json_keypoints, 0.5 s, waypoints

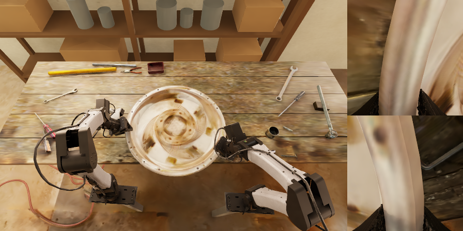R 228 -174 53, 26 30 -92, -48 -79 -39, 32. L 309 286 53, 21 -47 -86, 19 -84 51, 33. Camera -114 27 930, 51 3 -86, 6 -100 0
{"right": {"points": [196.2, -209.1, 163.6, 240.3, -153.2, 63.6, 215.6, -194.1, 43.3]}, "left": {"points": [283.9, 342.4, 155.5, 314.2, 263.8, 66.1, 304.2, 308.1, 39.3]}}

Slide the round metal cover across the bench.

{"right": {"points": [178.9, -195.4, 163.9, 223.8, -143.2, 65.1, 216.5, -159.1, 55.4]}, "left": {"points": [237.6, 359.9, 156.0, 269.3, 294.7, 59.9, 265.5, 311.3, 49.5]}}
